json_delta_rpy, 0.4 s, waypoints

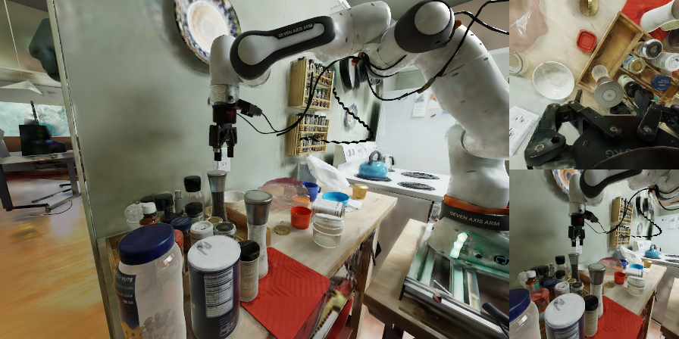R 550 451 242, 0 2 -100, -53 85 1, 87. Camera 51 766 333, 73 -65 -21, -66 -75 2

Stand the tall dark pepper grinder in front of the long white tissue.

{"arm": {"position": {"x": 11.0, "y": 24.0, "z": -47.5}, "rotation": {"roll": -1.0, "pitch": 0.4, "yaw": -0.6}}}
